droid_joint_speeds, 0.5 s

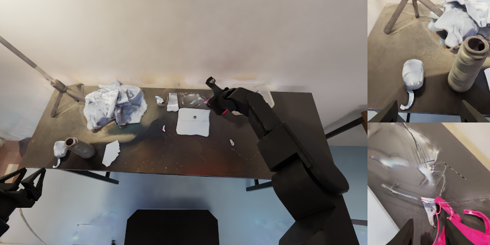R joints -55 26 60 -41 -49 33 35, 620 -200 25, 41 41 -81, 72 -69 1, 27. L joints -31 -44 7 129 40 22 -33, 308 357 149, 87 1 -50, 1 -100 0, 55. Camera 229 -97 659, 43 2 -90, 1 -100 -2

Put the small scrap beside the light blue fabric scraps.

[0.00, 0.00, 0.00, 0.00, 0.00, 0.00, 0.00, 0.73, 0.00, 0.00, 0.00, 0.00, 0.00, 0.00, 0.00, 0.44]
